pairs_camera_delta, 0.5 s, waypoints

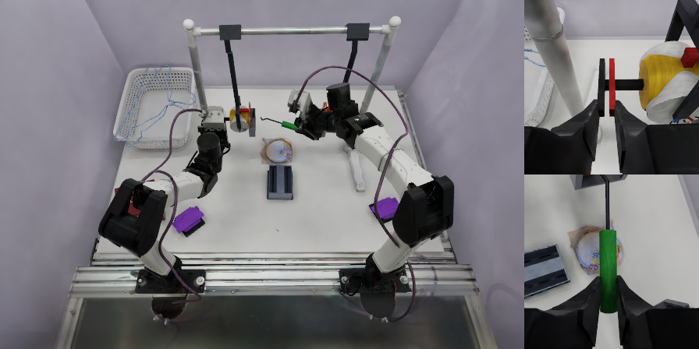R 110 -144 932, -70 -13 70, 34 -93 17, 17. L -140 -157 979, -1 -83 56, 100 -1 0, 17. Camera 956, 0 -50 -87

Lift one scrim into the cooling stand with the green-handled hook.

R: position x=-6 y=-16 z=-10 rotation rx=+2.7 ry=-1.1 rz=+1.1 grip=-17 | L: position x=+0 y=+0 z=+0 rotation rx=-0.1 ry=+0.0 rz=+0.0 grip=-17
